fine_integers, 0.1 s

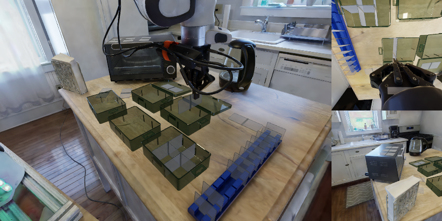R 493 -373 112, 8 -2 -100, 37 93 1, 2. Camera 9 -560 384, 71 45 -54, 52 -85 -4
49318,-37263,11202,5695,30090,-63,205

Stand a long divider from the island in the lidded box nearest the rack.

49942,-36905,10499,5540,30339,430,19
